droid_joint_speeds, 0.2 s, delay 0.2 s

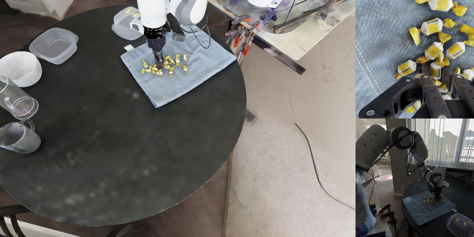R joints -3 44 -1 -106 2 150 21, 632 -43 21, 0 0 -100, 42 91 0, 24. Camera 973 466 695, -30 -34 -89, -75 66 0

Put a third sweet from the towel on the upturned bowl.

[0.00, -0.20, 0.00, -0.08, 0.00, -0.12, -0.01, 0.99]
